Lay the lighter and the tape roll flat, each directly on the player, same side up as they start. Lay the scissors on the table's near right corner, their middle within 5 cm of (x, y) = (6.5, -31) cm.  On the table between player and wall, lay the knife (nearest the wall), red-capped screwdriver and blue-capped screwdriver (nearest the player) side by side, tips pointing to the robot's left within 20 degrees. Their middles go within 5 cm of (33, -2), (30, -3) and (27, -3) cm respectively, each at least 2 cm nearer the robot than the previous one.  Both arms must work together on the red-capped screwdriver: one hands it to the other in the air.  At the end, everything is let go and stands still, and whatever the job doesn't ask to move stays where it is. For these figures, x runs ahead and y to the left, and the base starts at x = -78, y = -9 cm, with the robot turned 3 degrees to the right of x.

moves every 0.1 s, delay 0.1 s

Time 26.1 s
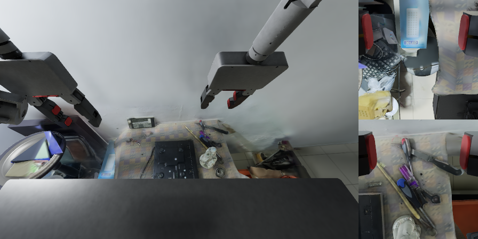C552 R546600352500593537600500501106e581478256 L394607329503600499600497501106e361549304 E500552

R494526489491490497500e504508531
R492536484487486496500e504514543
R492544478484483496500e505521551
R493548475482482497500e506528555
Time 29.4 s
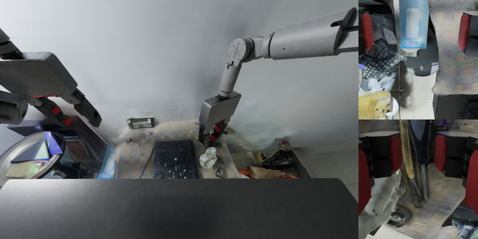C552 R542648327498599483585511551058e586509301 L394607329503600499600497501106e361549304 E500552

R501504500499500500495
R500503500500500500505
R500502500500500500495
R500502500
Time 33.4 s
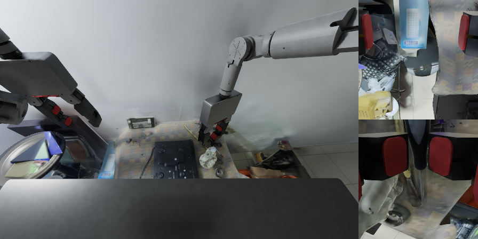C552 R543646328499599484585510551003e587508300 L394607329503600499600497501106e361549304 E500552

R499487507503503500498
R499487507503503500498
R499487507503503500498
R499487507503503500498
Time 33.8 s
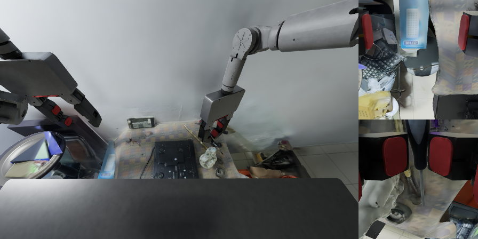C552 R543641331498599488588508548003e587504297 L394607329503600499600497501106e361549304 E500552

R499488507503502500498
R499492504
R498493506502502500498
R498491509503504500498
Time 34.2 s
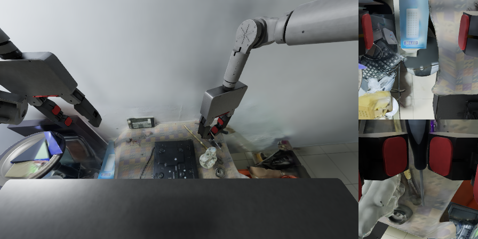C552 R542637333498600491589506545003e587501295 L394607329503600499600497501106e361549304 E500552

R498490511503504501498
R497491511503504501498
R497491510503504500498
R497490511503503500498
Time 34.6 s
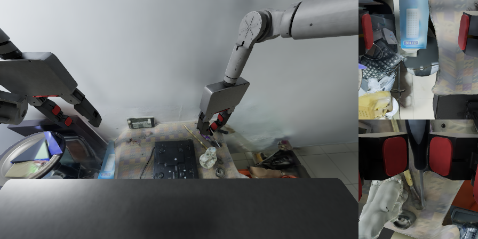C552 R541633337496600495591505541003e588499293 L394607329503600499600497501106e361549304 E500552

R498493508502502501498
R499497503
hold
hold
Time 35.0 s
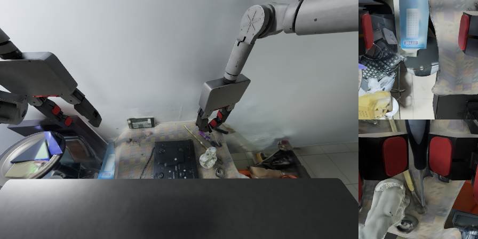C552 R540631339496600498592505539003e587498292 L394607329503600499600497501106e361549304 E500552

hold
Re499500500
R498500501500503500498e498501501
R495500502500506500498e497502502
R493501502500508500498e497503502
R491501501499510501498e496504503
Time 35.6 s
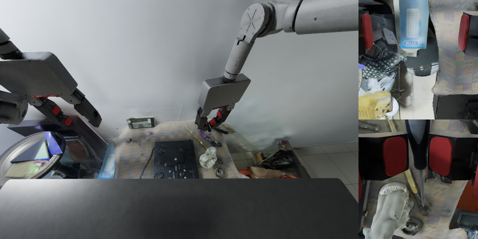C552 R538631340495600499595505530003e587499293 L394607329503600499600497501106e361549304 E500552

R489501502499513501498e495504503
R487501502499515501498e495505504
R486502502499516501498e494506504
R485502502499518501498e493506504
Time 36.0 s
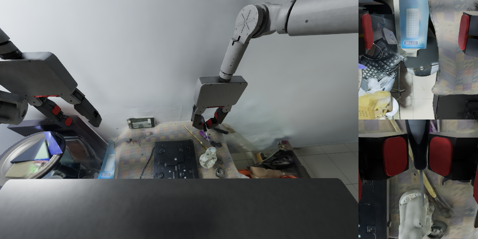C552 R534631342493600499599507512003e585500294 L394607329503600499600497501106e361549304 E500552

R483502502498520501498e493507504
R482502502498521501498e492508505
R481503502498522502498e493508504
R480502501497522502498e493508504
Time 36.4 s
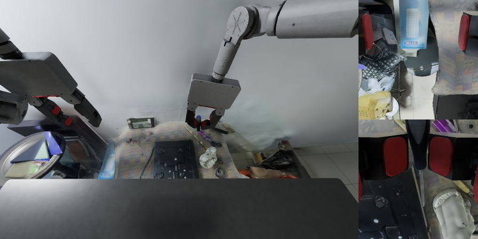C552 R525632342491600498597509477003e582504296 L394607329503600499600497501106e361549304 E500552

R479502501497523502498e492509505
R478502500497524502498e492508504
R479502500496524502498e492508504
R479502500496524502498e492509504
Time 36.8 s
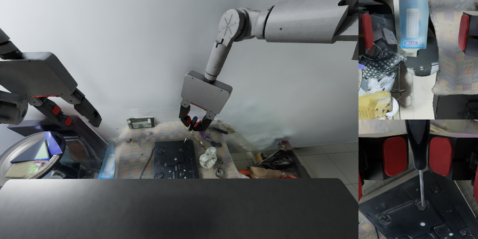C552 R516633343487599498582510443003e579507298 L394607329503600499600497501106e361549304 E500552

R479502499496524502498e492508503
R479501499495523502498e492508503
R480501498495522502498e492509503
R481501498495521502498e494507502
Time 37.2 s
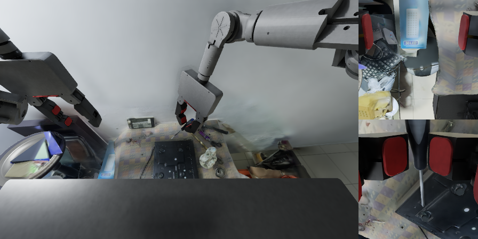C552 R507634343483598497556507418003e575511299 L394607329503600499600497501106e361549304 E500552

R482501498495520502498e494507502
R483501498496520502498e495506502
R485501498496518501498e495506502
R486500498496516501498e494507502
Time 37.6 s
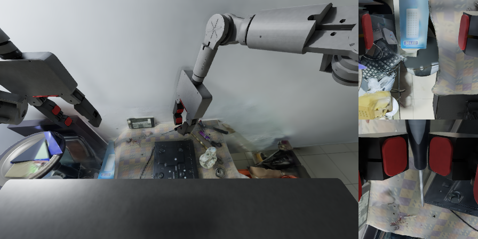C552 R499634341479598495529502404003e573514300 L394607329503600499600497501106e361549304 E500552

R488501498496514501498e495506501
R490501499496511501498e495505501
R492500499497509501498e497504501
R494500498498506500498e499501500
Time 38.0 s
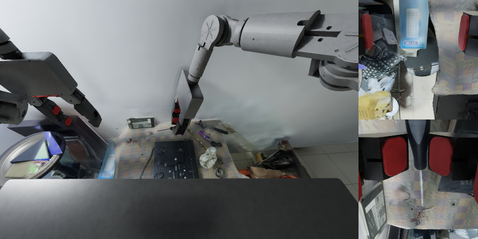C552 R495634341477597494511497401003e571516300 L394607329503600499600497501106e361549304 E500552

R497500499499503500498e499500500
Re501498500
hold
hold
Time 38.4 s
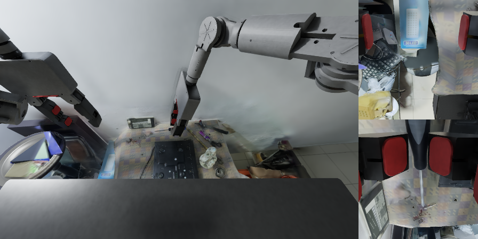C552 R494634340477597494509496401003e570517301 L394607329503600499600497501106e361549304 E500552

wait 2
R500506500
R500512499
R500513499
R500513499
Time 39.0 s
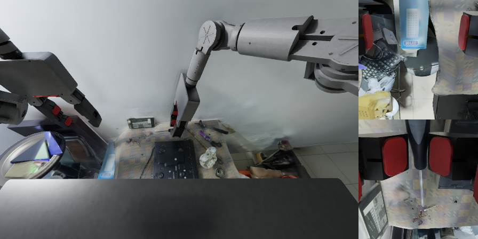C552 R493638339476597493509496401003e571518301 L394607329503600499600497501106e361549304 E500552

R500513500
R500514499
R500514499
R500513499
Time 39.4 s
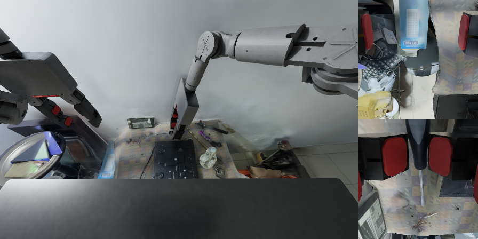C552 R493643339476597493509496401003e571520302 L394607329503600499600497501106e361549304 E500552

R500509500
R500506500
R500502500500501500531
R500500500500501500531
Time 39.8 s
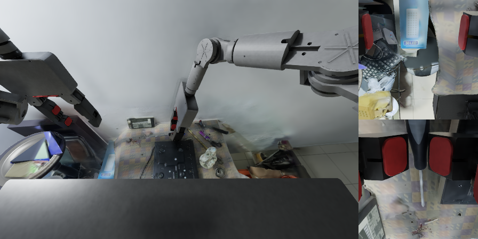C552 R493647339476597493509495400018e571521303 L394607329503600499600497501106e361549304 E500552

R500499500500500500514
R500500500500500500500 B500500500
R500500500500500500500
R501500502500500500507
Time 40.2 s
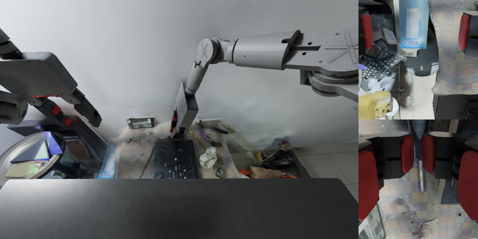C552 R493646339476597493509495400024e571521303 L394607329503600499600497501106e361549304 E500552

R501500501500500500510
R501498501
R501496502
R500491501501500500517
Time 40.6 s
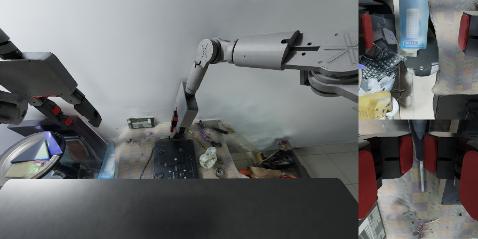C552 R493646339476597493508495400026e571521303 L394607329503600499600497501106e361549304 E500552

R500487499501500500521
R500486500
R500487501500500500508
R504488499500500500505
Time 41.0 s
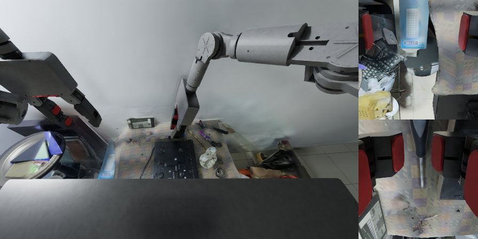C552 R494641339476597494508496400047e572518302 L394607329503600499600497501106e361549304 E500552

R508489497
R509489497
R509490498
R505490499500500500540
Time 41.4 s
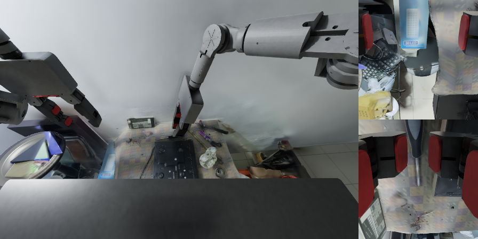C552 R498637338477597494509496400047e575514301 L394607329503600499600497501106e361549304 E500552

R501490500500500500540
R500495500500500500539
R500498500500500500525
R500499500500500500506
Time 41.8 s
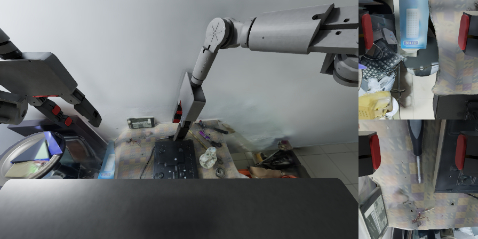C552 R498634338476597494508496400104e576513300 L394607329503600499600497501106e361549304 E500552

hold
hold
R500500500500499499500e498501500
R502501500501497499500e499500500
R505501501502494500500e502497499
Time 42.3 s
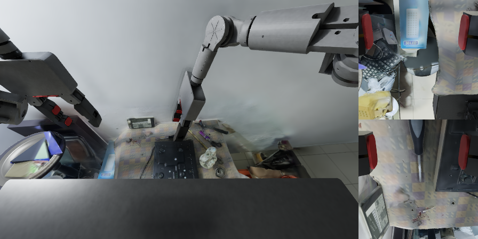C552 R497634338476597494509497400106e575513300 L394607329503600499600497501106e361549304 E500552

R508502501503491499500e503498500
R511502502503489499500e504498501
R512503503504486499500e504498500
R513503502505484498500e505497500
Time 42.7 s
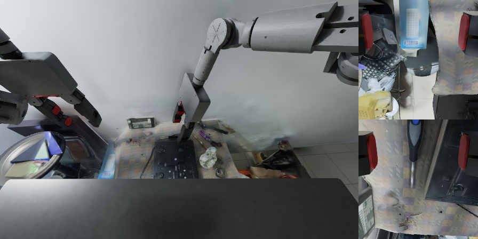C552 R501635338478597495527501404106e577512300 L394607329503600499600497501106e361549304 E500552

R516504503505482497500e505497500
R517504503505480498500e506497500
R519505503505479498500e509495500
R520505503506477497500e509496500
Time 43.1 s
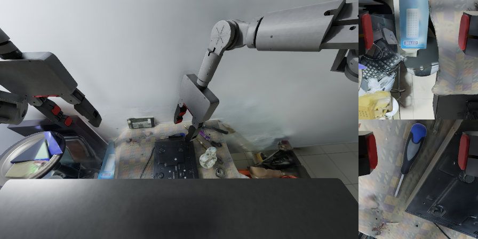C552 R509637339482598496554507416106e580510300 L394607329503600499600497501106e361549304 E500552

R520504503506476497500e509495500
R522504503506475497500e509495499
R521504503505474497500e509495499
R521504502505474497500e508496499
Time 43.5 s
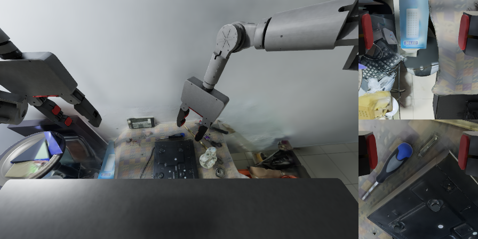C552 R517639340487599499582511443106e584508300 L394607329503600499600497501106e361549304 E500552

R521504501505474497500e510495499
R520503502505473497500e510495499
R519503502505473497500e509496499
R518502501504474497500e508496499
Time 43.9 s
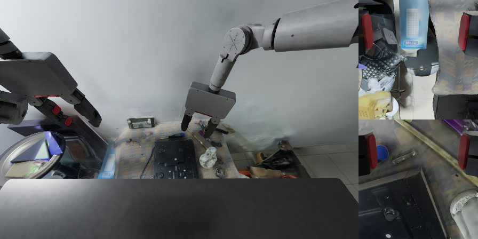C552 R525641341490599502596511476106e588506299 L394607329503600499600497501106e361549304 E500552

R518502501504475496500e508496499
R517502500504476497500e508496499
R516502500503477497500e508496498
R514501501503479497500e506497499
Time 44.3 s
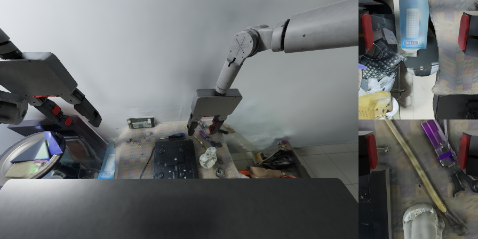C552 R533642341493600505598506518106e592504298 L394607329503600499600497501106e361549304 E500552

R513501500502480497500e506497499
R512501500502482498500e506497499
R510501500502485498500e506497498
R508501500502487498500e504498499
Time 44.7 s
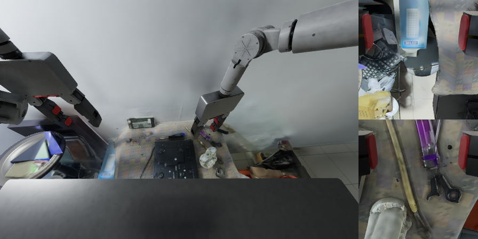C552 R538642340494600506590503544106e595503298 L394607329503600499600497501106e361549304 E500552

R506500500501489498500e503499499
R505500500501492499500e502499500
R503500500501496499500e502499500
Re500500501
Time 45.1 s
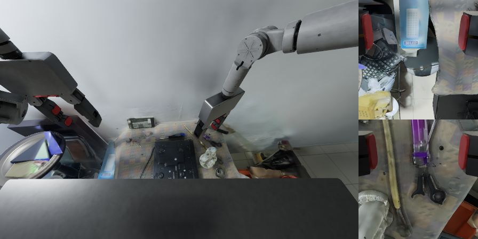C552 R540643340495600507584500554106e596502297 L394607329503600499600497501106e361549304 E500552

hold
hold
hold
hold
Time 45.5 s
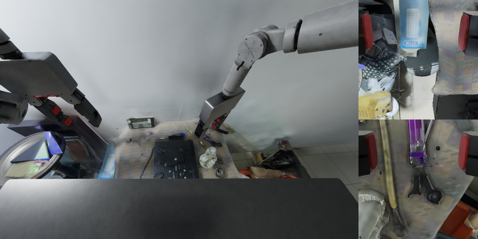C552 R540642341495600508584499554106e596503298 L394607329503600499600497501106e361549304 E500552

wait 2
R500501500495498498460
R500501500491495495460
R502504494494497497477
R504506489498499499485
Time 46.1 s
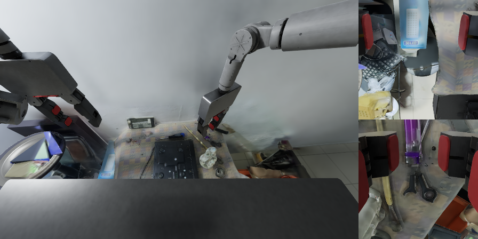C552 R540643341499600501581500558024e592507301 L394607329503600499600497501106e361549304 E500552

R503503495500500500519
R502503496
R504504494
R503503495500500500506
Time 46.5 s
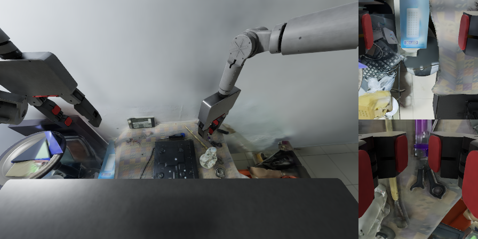C552 R541645337499600500581501558039e593507301 L394607329503600499600497501106e361549304 E500552

R501505498500500500507
R500507500
R500507500
R500507499500500500505
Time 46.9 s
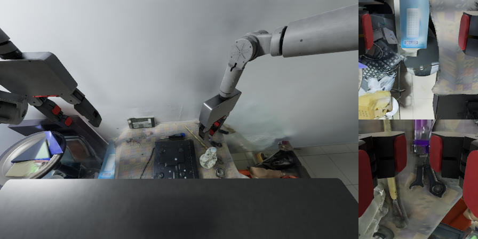C552 R542647337499600500581501558038e594507301 L394607329503600499600497501106e361549304 E500552

R500506500500500500507
R501504500
R500503500
R500504500
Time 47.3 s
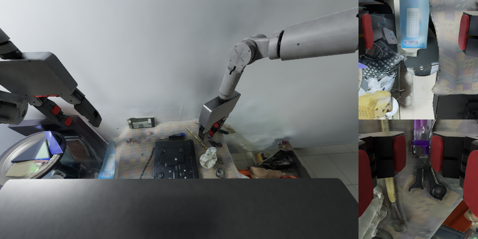C552 R542649337499600500581501558038e594508301 L394607329503600499600497501106e361549304 E500552

R500504500500500500510
R500504500
R500504500
R500503500
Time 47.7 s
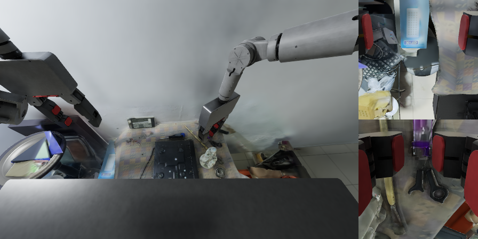C552 R542651337499600500582501558036e594509302 L394607329503600499600497501106e361549304 E500552

R500502500500500500505
R500502500500500500507
R500502500
R500502500
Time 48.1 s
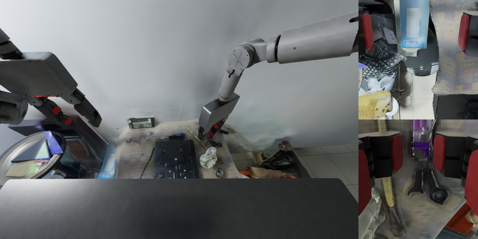C552 R542652337499600500582501558038e594509302 L394607329503600499600497501106e361549304 E500552

R500503500500500500505
R500502500500500500507
R500502500
R500502500
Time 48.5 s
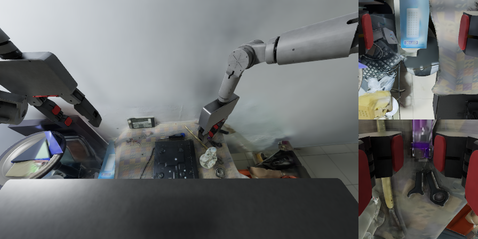C552 R542653337499600500582501558046e593510303 L394607329503600499600497501106e361549304 E500552

R500502500
R500502500
R500502500
R500502500
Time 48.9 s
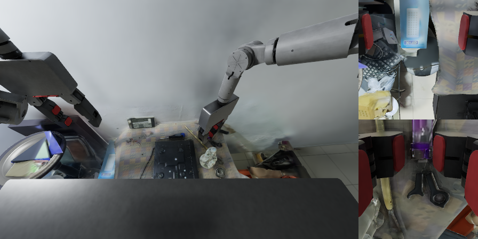C552 R542653337499600500582501558044e593510303 L394607329503600499600497501106e361549304 E500552

hold
hold
hold
hold
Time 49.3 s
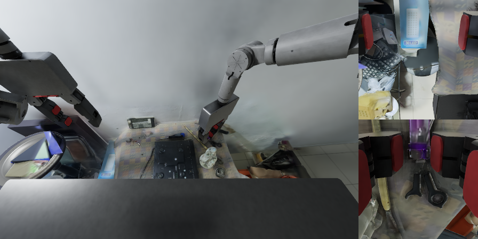C552 R542654337499600500582501558044e593510303 L394607329503600499600497501106e361549304 E500552

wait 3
R500501499
R500502499
R500503499
R500502500
R500502500
R500502499
hold
R500502499
R500502500
R500502500
hold
R500502499
R500502499
R499502500
R500502500
R500502499
R500502499
R500502500500500499460
R500502500500500499460
R500502499500500499495
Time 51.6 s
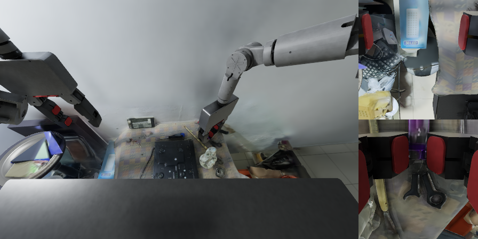C552 R542655337500600500581500558010e593511303 L394607329503600499600497501106e361549304 E500552

R500502500
hold
hold
R500494499
